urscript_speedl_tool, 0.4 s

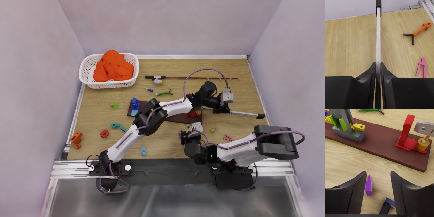R 125 861 355, -25 22 94, 97 0 26, 43. L 354 834 460, 96 24 -14, -14 2 -99, 8. Camera 938, 0 87 49, 100 -1 0

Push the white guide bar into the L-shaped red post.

speedl(in_tool([-0.001, -0.001, -0.001, 0.00, 0.00, 0.00]), a=5) # right
rq_move(126) # right
speedl(in_tool([-0.001, 0.001, 0.000, 0.00, 0.00, 0.00]), a=5) # left
rq_move(255) # left
